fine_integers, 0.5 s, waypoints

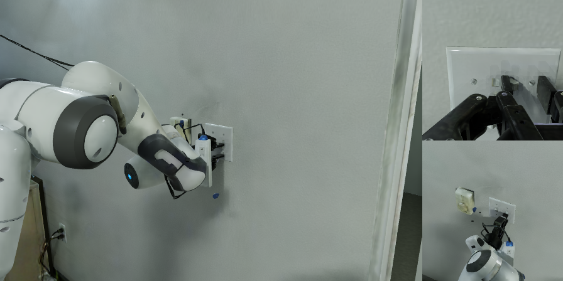R 792 151 465, 100 -6 0, 0 0 -100, 32. Camera -93 -524 770, 76 61 -24, 63 -78 1
79183,15092,46521,-11860,12537,-12526,3198

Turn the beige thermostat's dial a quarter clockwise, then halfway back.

79236,15235,50443,-11842,12514,-12526,3182
